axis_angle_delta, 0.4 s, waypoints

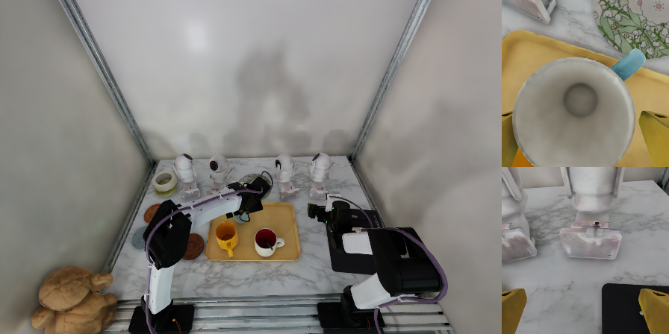R 380 -303 78, 89 -3 -46, -5 -100 -3, 93. L 365 46 96, 47 14 -87, 28 -96 0, 93. Camera -116 -2 841, 69 1 -72, -1 -100 -2

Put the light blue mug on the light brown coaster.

right position: 0.0 0.0 0.0
left position: 0.5 0.7 -0.5; rotation: 0.62 -0.72 0.31 1.7
